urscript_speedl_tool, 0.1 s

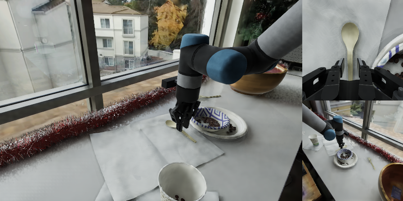R 124 356 504, 0 100 -1, 79 1 61, 26. Camera 393, 1 46 89, 100 -3 0

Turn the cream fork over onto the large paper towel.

speedl(in_tool([0.148, 0.188, -0.076, -0.11, 0.29, 0.94]), a=5)
rq_move(137)
